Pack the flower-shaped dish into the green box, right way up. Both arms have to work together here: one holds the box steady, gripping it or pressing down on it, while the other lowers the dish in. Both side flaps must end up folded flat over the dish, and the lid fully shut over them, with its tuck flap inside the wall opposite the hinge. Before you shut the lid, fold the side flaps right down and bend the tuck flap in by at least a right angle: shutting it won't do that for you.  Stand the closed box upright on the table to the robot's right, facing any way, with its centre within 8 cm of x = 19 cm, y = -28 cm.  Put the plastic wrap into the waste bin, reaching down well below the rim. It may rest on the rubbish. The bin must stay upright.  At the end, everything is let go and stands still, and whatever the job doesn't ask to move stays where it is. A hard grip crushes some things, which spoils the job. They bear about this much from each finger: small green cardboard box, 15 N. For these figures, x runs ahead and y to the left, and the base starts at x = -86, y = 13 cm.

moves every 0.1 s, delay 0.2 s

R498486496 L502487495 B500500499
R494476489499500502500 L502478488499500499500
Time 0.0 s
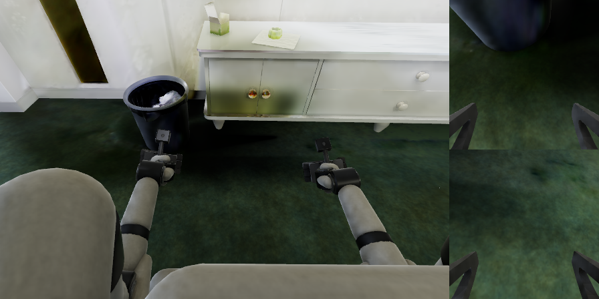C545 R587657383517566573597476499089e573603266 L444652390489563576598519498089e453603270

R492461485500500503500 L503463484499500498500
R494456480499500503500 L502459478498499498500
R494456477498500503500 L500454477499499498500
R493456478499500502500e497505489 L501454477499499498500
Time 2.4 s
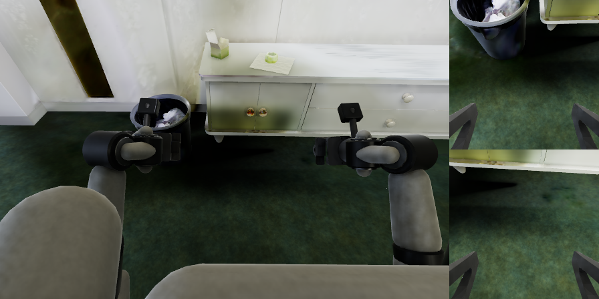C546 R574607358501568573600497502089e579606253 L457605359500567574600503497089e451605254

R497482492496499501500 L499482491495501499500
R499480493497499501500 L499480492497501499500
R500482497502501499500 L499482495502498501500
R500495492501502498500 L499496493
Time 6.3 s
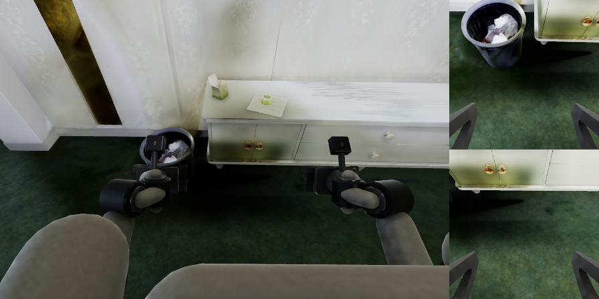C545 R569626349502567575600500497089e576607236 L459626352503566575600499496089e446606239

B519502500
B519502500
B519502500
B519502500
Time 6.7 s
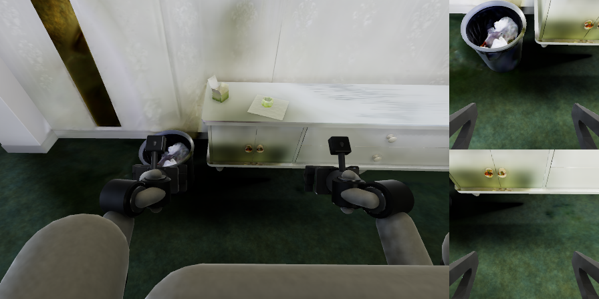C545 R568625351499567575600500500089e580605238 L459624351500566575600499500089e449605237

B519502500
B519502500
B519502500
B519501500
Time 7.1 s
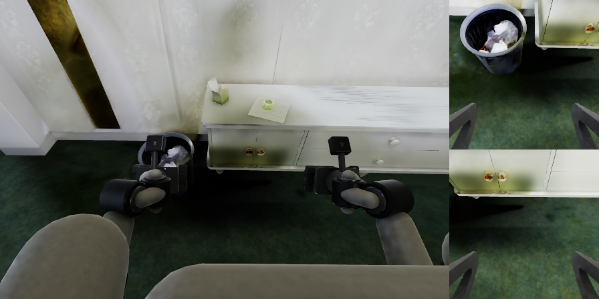C545 R564627353501567575600500498089e572608240 L454627355502566575600499498089e442607242

B519501500
B519502500
B519502500
B519502500
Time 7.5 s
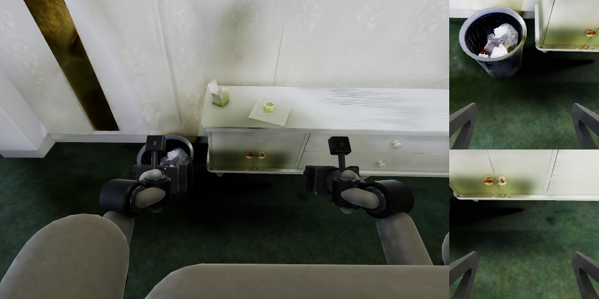C546 R568631349501567575600500499089e577611236 L458630350502566575600499498089e447611237

B519502500
B519502500
B519502500
B519502500
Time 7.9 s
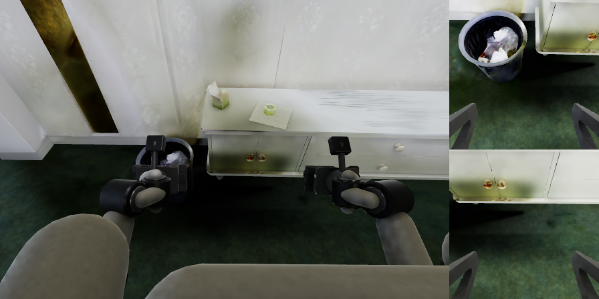C546 R566628350500567575600500499089e576609237 L457628351501566575600499499089e445608237

B520502500
B520502500
B520502500
B519502500
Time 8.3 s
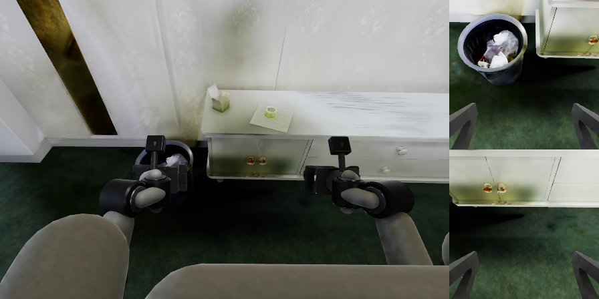C545 R566625351500567575600500499089e575606238 L456625352502566575600499499089e445605238

B519502500
B519502500
B519501500
B519501500
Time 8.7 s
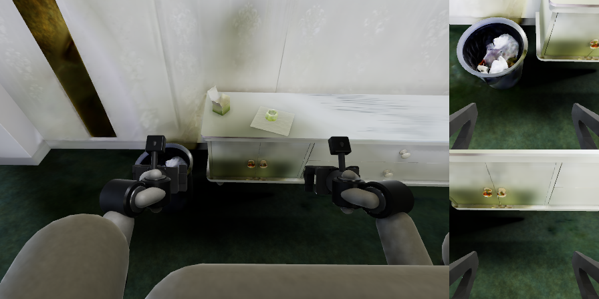C546 R569627349500567575600500500089e580607237 L460626350501566575600499499089e449607236

B519502500
B519502500
B519502500
B519502500
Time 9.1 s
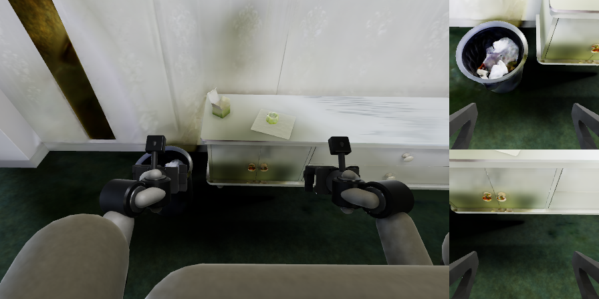C545 R568623352501567575600500499089e578604239 L459623353502566575600499498089e447603239

B519502500
B519502500
B519502500
B519502500
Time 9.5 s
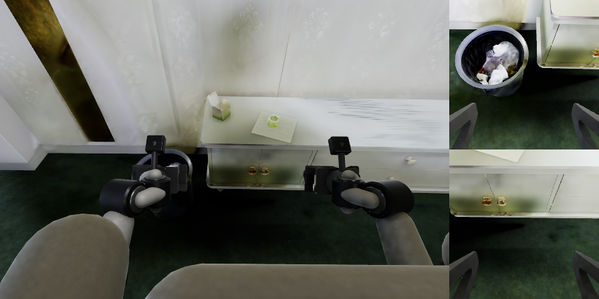C546 R568629350500567575600500499089e578609237 L458628351501566575600499499089e447609237

B519502500
B519502500
B519502500
B519502500
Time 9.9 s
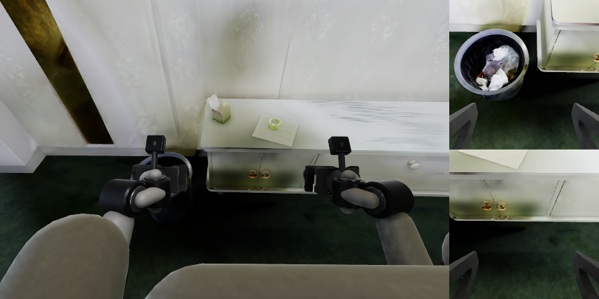C545 R568625349499567575600500500089e580605237 L459624349500566575600499500089e449605236

B519501500
B519501500
B519502500
B519502500
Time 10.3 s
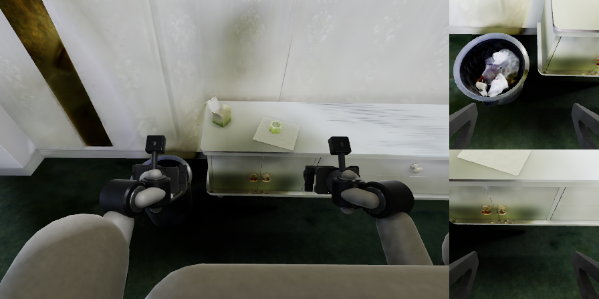C546 R570621350500567575600500500089e581602237 L460621350501566575600499500089e450602236

B519502500
B520502500
B519502500
B519502500
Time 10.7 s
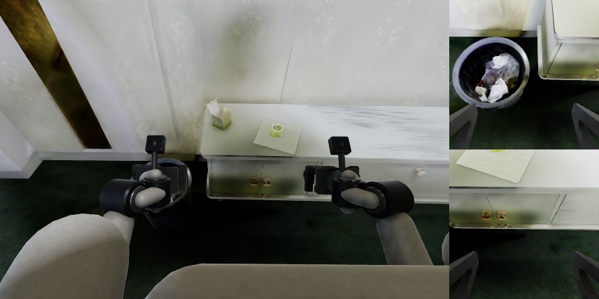C546 R570627351500567575600500499089e579608238 L460627352501566575600499499089e449607238

B519502500
B519502500
B519502500
B519502500
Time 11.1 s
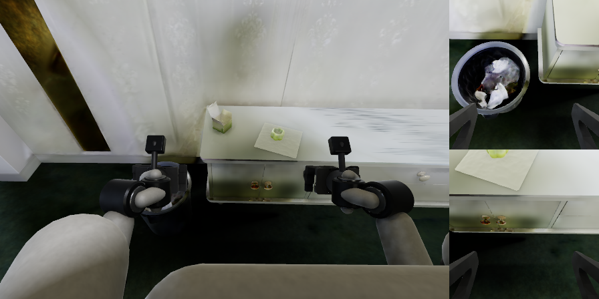C545 R570627351499567575600500501089e582607239 L460626350500566575600499501089e451607236

B519502500
B519502500
B520502500
B520501500
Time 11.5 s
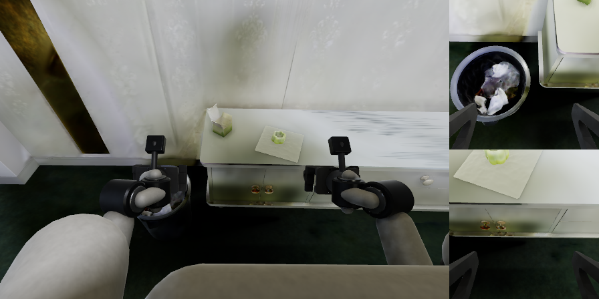C546 R566625350500567575600500500089e577605237 L456624350501566575600499500089e446605236

B520501500
B519502500
B519502500
B519502500
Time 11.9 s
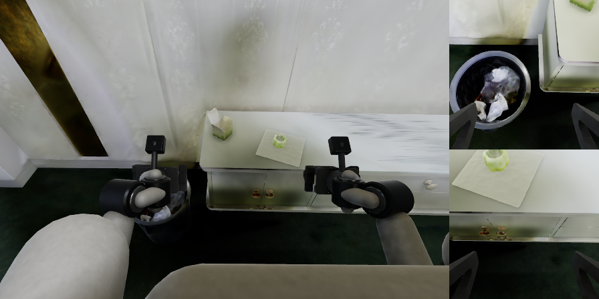C546 R570624351500567575600500500089e580605238 L460624351501566575600499499089e450604238

B519502500
B519502500
B519502500
B519502500
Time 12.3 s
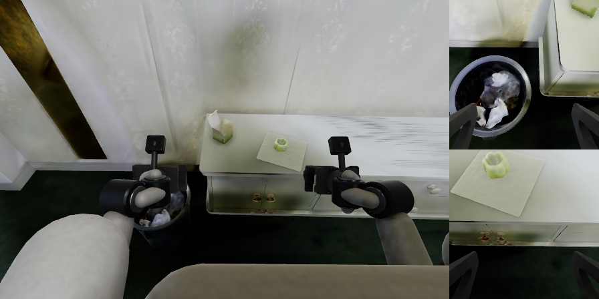C546 R570628349500567575600500500089e580608236 L460627349501566575600499499089e450608236

B519502500
B519502500
B519502500
B519502500
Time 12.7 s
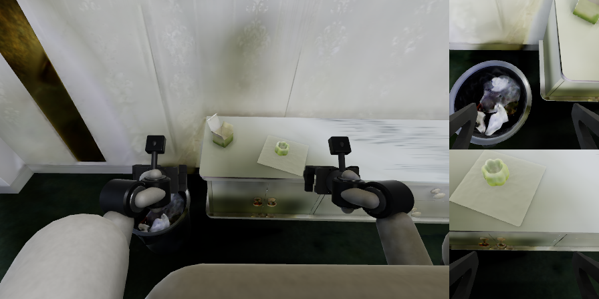C546 R567626348501567575600500498089e576607235 L458626349502566575600499498089e446607236

B519501500
B519501500
B519502500
B519502500
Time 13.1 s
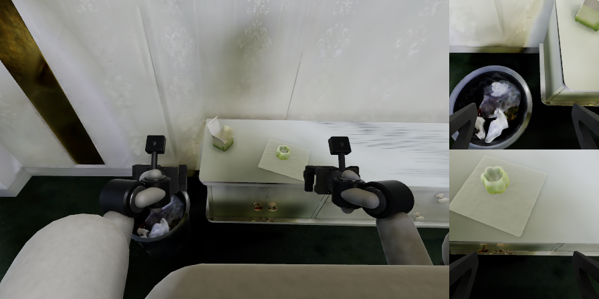C546 R568628349501567575600500498089e577609236 L459628351502566575600499498089e447608237

B519502500
B519502500
B519502500
B519502500
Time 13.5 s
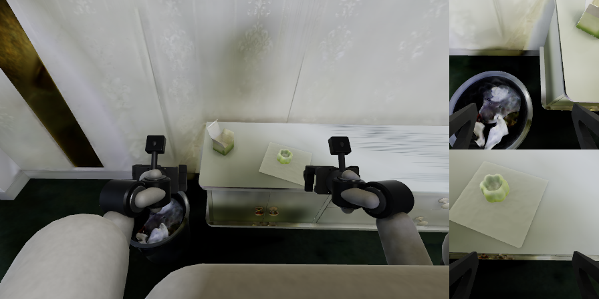C546 R573627352498567575600500502089e586608239 L463627350499566575600499502089e455607236

B519502500
B519502500
B520502500
B520502500
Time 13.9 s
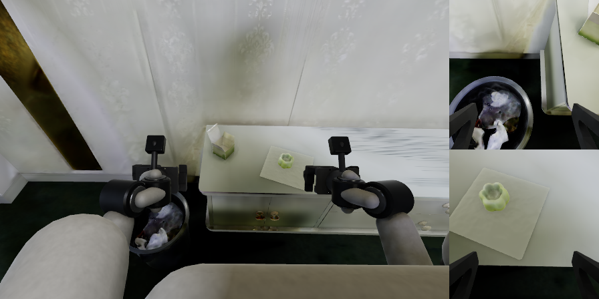C546 R571628351500567575600500500089e581609238 L462628351501566575600499499089e451608238

B520502500
B519502500
B519502500
B519501500
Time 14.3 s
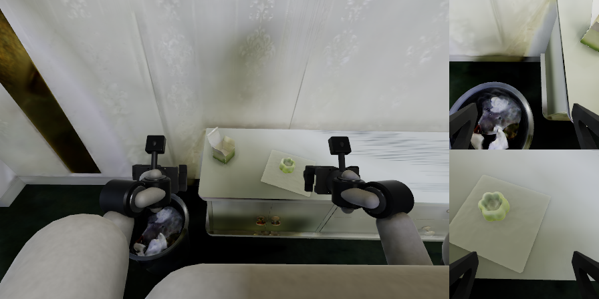C546 R570628350500567575600500499089e580609237 L460628351501566575600499499089e449608237

B519501500
B519501500
B519502500
B519502500
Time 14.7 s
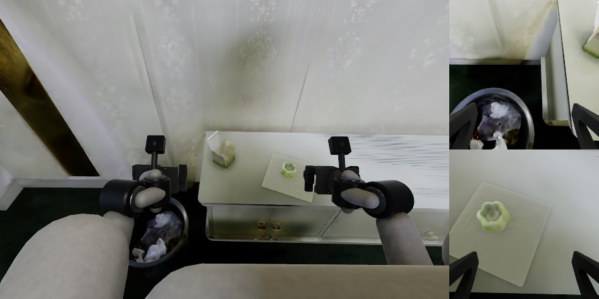C547 R568629346500567575600500499089e578609233 L459628347501566575600499499089e448609234

B519502500
B519502499
B519502500
B519502500
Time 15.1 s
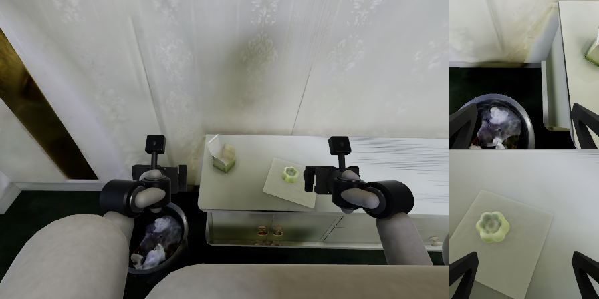C546 R568626351500567575600500500089e579607238 L459626351501566575600499500089e449606237

B519502500
B519502500
B519502500
B519502500
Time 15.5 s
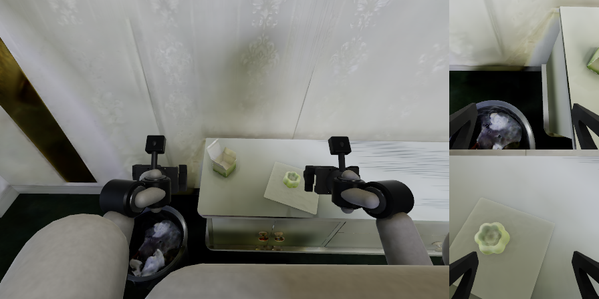C546 R569628354500567575600500500089e580608241 L459627354501566575600499500089e449608240

B519502500
B519502500
B514501500
B509501500
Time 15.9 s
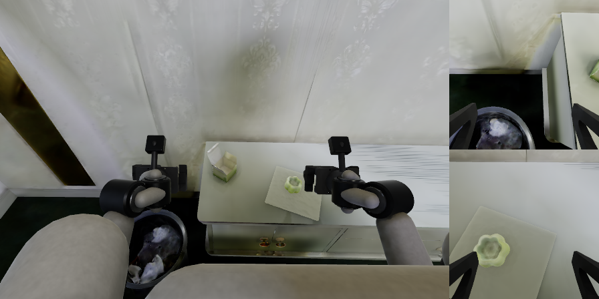C546 R569627351500567575600500500089e580608238 L459627351501566575600499499089e449607238

B505501500
hold
hold
hold
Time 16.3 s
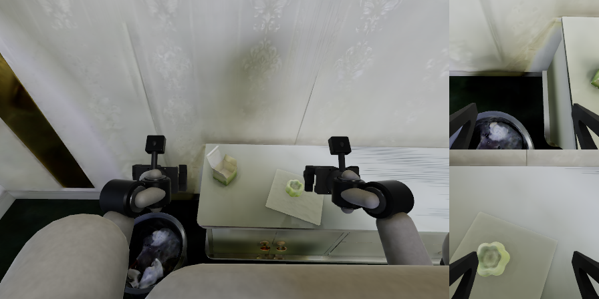C546 R568626345500567575600500500089e579606232 L458626345501566575600499499089e447606231

hold
R497501500498493498491 L510502500503505499500
R495503500495486496491 L519505499506510498500
R494503501493482496485 L526511496507515498500
R493503501493482496490e525485514 L528513495507516498500
R493504500493482496485e525483515 L527513496507516498500e489491486
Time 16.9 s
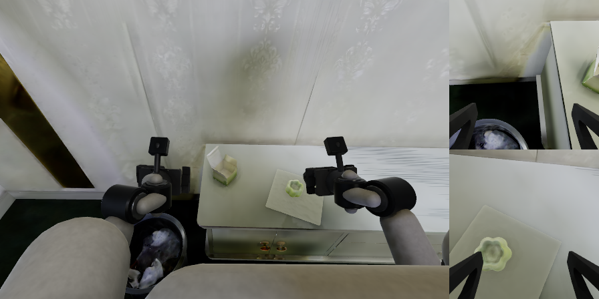C546 R566628345492571570599497515075e586603234 L464627346512559580599497487089e444604228

R496504501493483495490 L527513496507516497500e491492489
R495504500493483495485 L527513495508516497500
R496503500493483495491 L528513495508516498500
R495504500493482495485 L528512495507516498500
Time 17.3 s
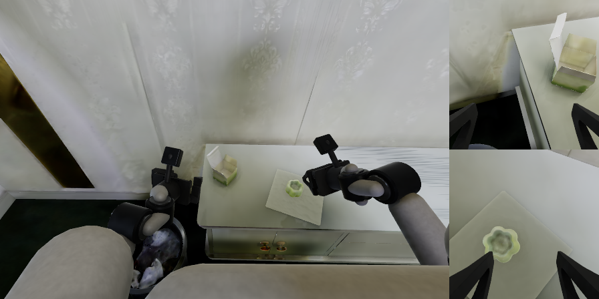C546 R563629345480578560592494539055e597595241 L475631345532548582594497466089e439601224

R497502502494484495490e529461525 L526511496507515497500
R500499503497490496495e519471518 L516507497504510498500
R500498503497491497490 L514505498504508499500e491494508
R496501501496489498490 L516502499505509499500e491494509
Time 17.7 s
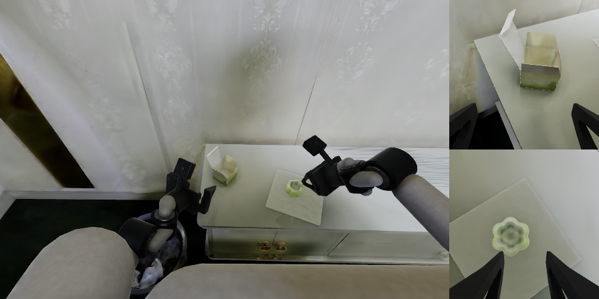C546 R562631345474584548581491558039e607583249 L484636344548539578586497449089e436599224

R498501501496489497495 L514506498504509500500
R501497504499494498500 L508502499502505500500
R498498503497491498491 L505500499
R495502501494486497490e506471522 L503499499
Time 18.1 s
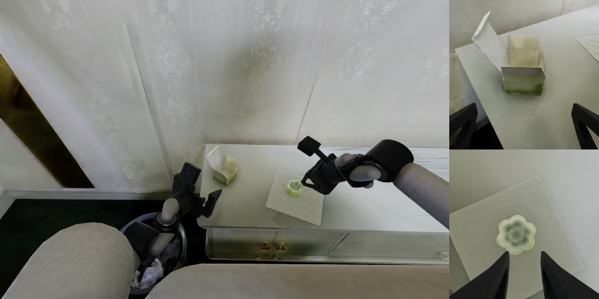C546 R560632345470587540573493568029e611575255 L488637344556534576581500441089e434598226

R499498504497490497495e505476516 L504499499
R502494508499490496490 L504499498
R498500503495486496490 L503499498
R497500501496491498495 L502499499e494495504
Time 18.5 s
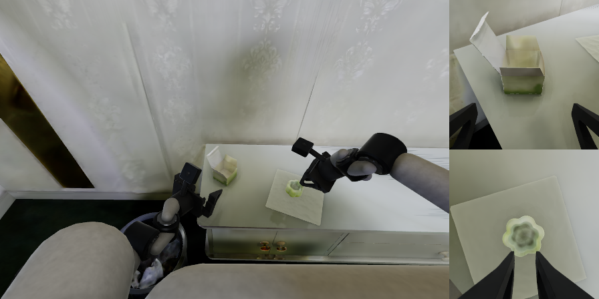C546 R558634345468590529560495580015e612568260 L489637344556534575580500441089e434597227

R497496506498491498490 Le494495504
R494500504496486497490
R495499503496489498500
R497495504499497500500
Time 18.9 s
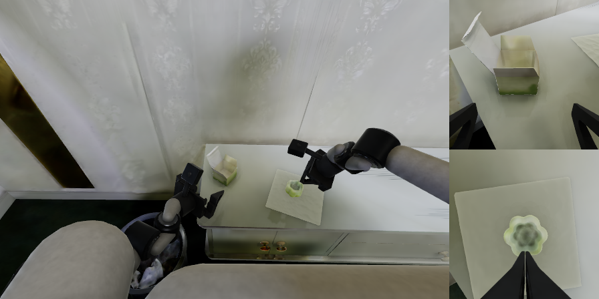C546 R557636344469594516545499589000e612563265 L490637343557534574579500439089e433597227

R499496503
R499498501
hold
hold
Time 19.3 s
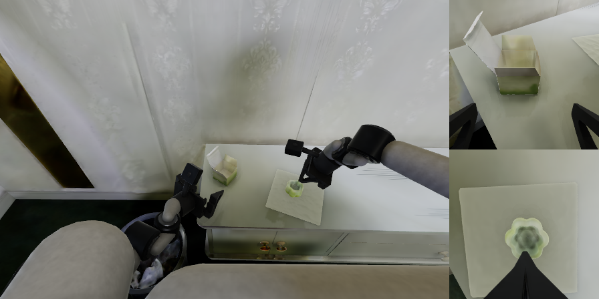C546 R556635345469594515542500591000e611562267 L489637343557534575580500440089e433597228

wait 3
R496504502500500500509 L503505506
R493509504 L507510512
R492511506 L509512519501500500495
R492511504 L511508522502500499495
R495508503 L509506519501500499495
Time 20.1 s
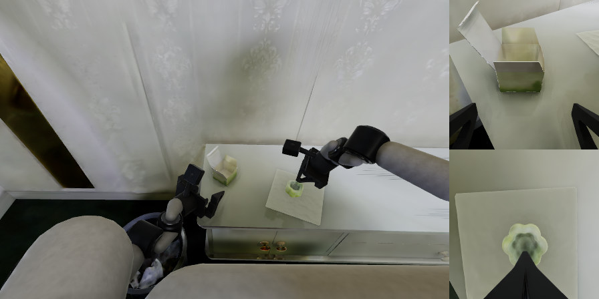C546 R554638346468594515543500590000e609564268 L491642347556535575580499440087e435598231

R496507502 L510503516501500500495
R498508501 L509502513501500500495
R499507500 L509500511501500500495
R499506499 L506499508501501500495
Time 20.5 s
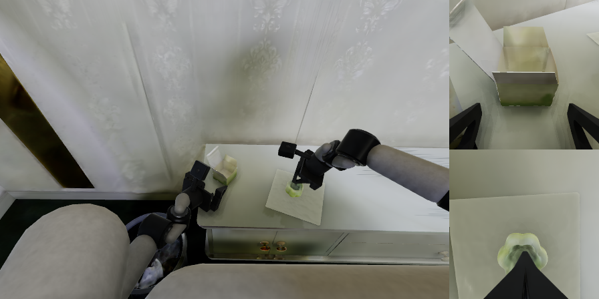C546 R553641348469594515543500590000e607567270 L494645353556535575580499441079e439601237

R499505499 L507499506501501500495
R499505500 L506500506501501500495
R499506499 L508500506500500500495
R500506500 L507499507500500500495
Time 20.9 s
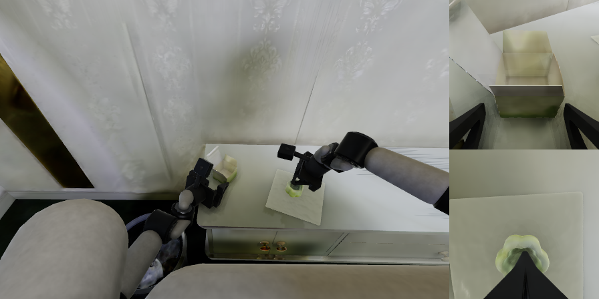C546 R553643348468594515543500590000e607568270 L495646356556534575580499440072e441602240

R500505500 L507498507
R500503500501501500526 L503500504501501500495
R499501500501501500526 L503499501501501500495
R499500500501500500516 L503499500500500500495
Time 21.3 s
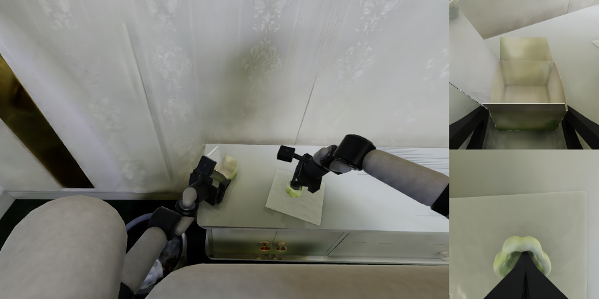C546 R553645347468594515543500590010e606568270 L497646358556534575580499440065e443603242

R499500500501500500510 L503498500500500500495
R500500500501500500510 L503498500500501500495
R500500500500500500510 L503498500500501500495
R500500499500500500510 L502498500
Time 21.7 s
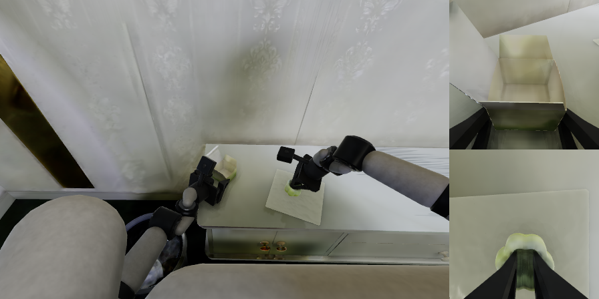C546 R553645347468594515543500590015e606569269 L497646358556534575580499440058e443603242

R500500500500500500510 L501498500
R500500500500500500510
R499500500500500500510
R499500499500500500510
R500499500500500500510
R500499500500500500510
R500499500500500500510
R500500500500500500510
R500489500500500500510 L500499501500507500500
R500478500500500500510 L499499502500514500500
R497467502500500500510 L494500504501514501500
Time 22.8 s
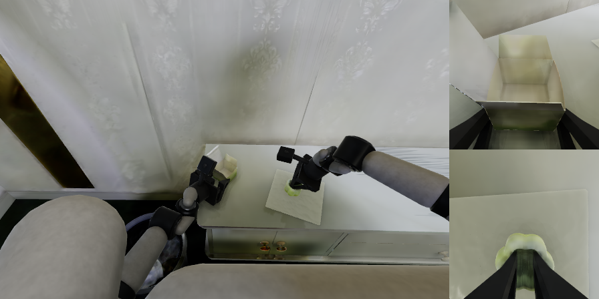C546 R553645347468594515543500590015e607568270 L499646357560534572577498436057e442602243

R495461506500501499510 L491501504501511501500
R493461508501501499510 L493501503500509501500
R482473511501502500510 L493500503500509501500
R472485513499504500510 L492499504500510500500
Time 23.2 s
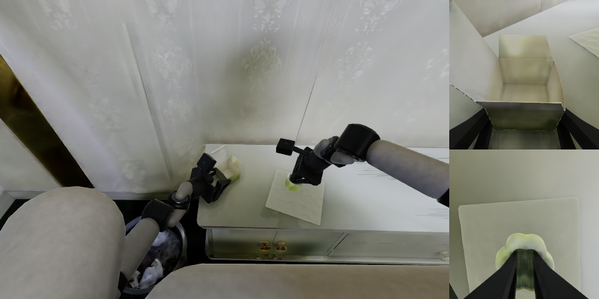C546 R550633348469594516544499590015e606566272 L499646358573534560564500423057e440600248

R463488516500503501510 L492499504500510500500
R477491512501502500510 L492499504500505500500
R480492513502502499510 L493499504500505500500
R476494515501504498510 L494499503500508500500
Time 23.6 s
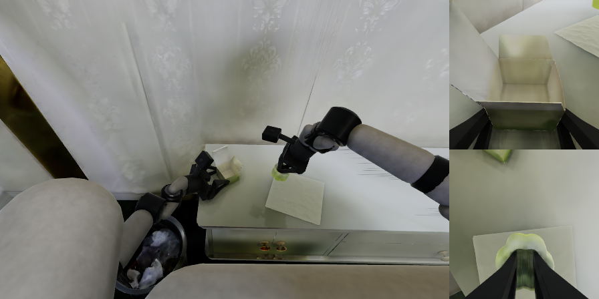C546 R538629352467593516547501588015e600568278 L499646358580534549552500415057e438598253

R465493516501504500510 L493499504500509501500
R475491512501502501510 L494499504500505500500
R478492513501502500510 L496499503
R477495515501504498510 L497499502
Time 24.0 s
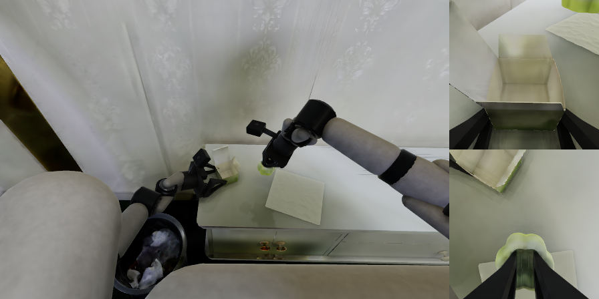C546 R527628356468593517551502586015e590572284 L497646359585534539542500409057e437596257

R465493516501503499510 L497500502
R474492510501501500510 L497500502
R475491508501502500510 L497499502
R475495508501504498510 L498499501
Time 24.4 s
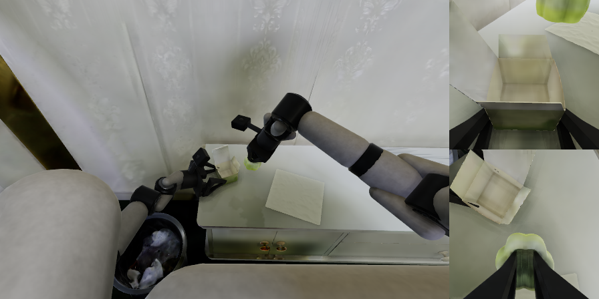C546 R516627361468593518554502584015e581574290 L497646359585534539542500409057e438596257

R476494506501502499510e480496511
R474494500501500500510e483495509
R477496498500500499510
R481497497500499500510
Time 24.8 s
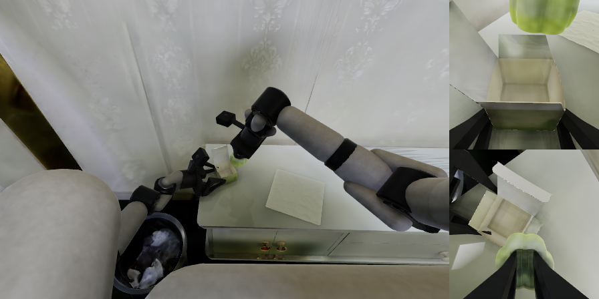C546 R508627363471594520558500582015e572574293 L497646359585534540542500409057e438596257

R482499496500499500510
R487502498500500499510
R487504496500500499510
R491502498500500499510
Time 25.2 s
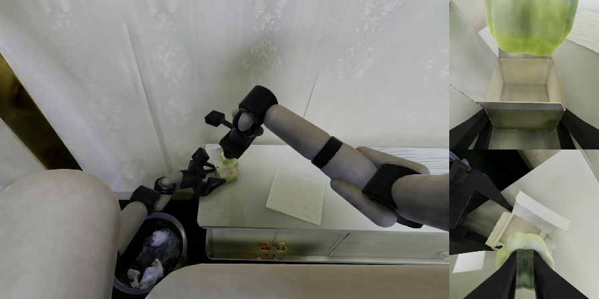C546 R500627361470593520557501582015e567575294 L497646359585534540542500409057e438596257

R496504499500501499510
R500505500500501499510
R501507501500500499510e501494503
R501506502501500499510e502492504
